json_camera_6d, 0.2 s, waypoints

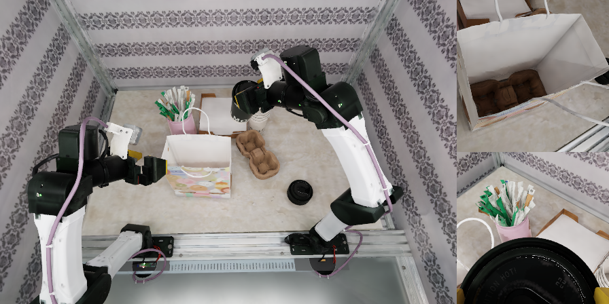R 59 -160 662, -58 -28 76, 75 -56 36, 70. L -199 20 655, 54 -16 82, 84 18 -51, 93. Camera 948, -1 -50 -87
{"right": {"position": [0.059, -0.160, 0.662], "rotation": [-0.324, -0.781, -0.534, 0.746, -0.558, 0.364], "gripper": 0.070}, "left": {"position": [-0.199, 0.020, 0.655], "rotation": [0.065, -0.969, -0.237, 0.838, 0.182, -0.514], "gripper": 0.093}}

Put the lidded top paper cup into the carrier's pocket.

{"right": {"position": [0.041, -0.119, 0.652], "rotation": [-0.426, -0.744, -0.515, 0.640, -0.650, 0.409], "gripper": 0.064}, "left": {"position": [-0.199, 0.021, 0.655], "rotation": [0.065, -0.970, -0.235, 0.838, 0.181, -0.514], "gripper": 0.093}}
